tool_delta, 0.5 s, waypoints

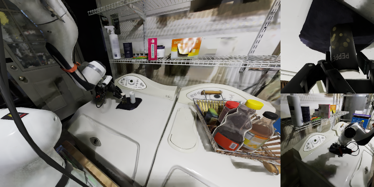R -157 378 600, 61 79 11, -18 0 98, 50. Camera 441, -3 51 86, 100 6 0

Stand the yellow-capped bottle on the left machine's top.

R500499500500500500519
